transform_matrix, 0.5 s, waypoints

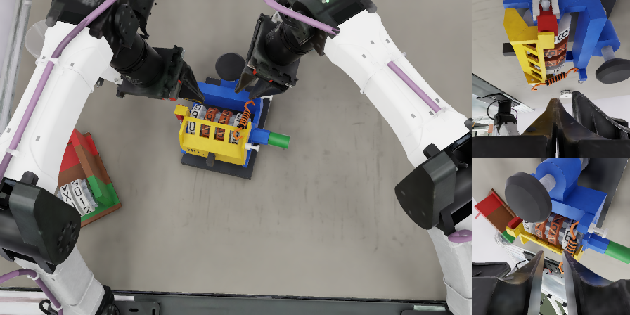R 373 52 162, 9 50 -86, -22 -84 -50, 23. L 342 135 189, 1 -26 -96, 97 -22 7, 0. Camera 14 6 891, 31 8 -95, 3 -100 -7
right matrix: 0.973 -0.215 0.087 0.373 -0.230 -0.837 0.497 0.052 -0.034 -0.504 -0.863 0.162; gripper: 0.023
left matrix: 0.231 0.973 0.011 0.342 0.939 -0.219 -0.265 0.135 -0.255 0.072 -0.964 0.189; gripper: 0.000

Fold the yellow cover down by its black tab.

right matrix: 0.971 -0.240 0.007 0.354 -0.226 -0.905 0.361 0.037 -0.080 -0.352 -0.933 0.148; gripper: 0.024
left matrix: 0.230 0.973 0.008 0.342 0.939 -0.219 -0.264 0.136 -0.255 0.068 -0.964 0.189
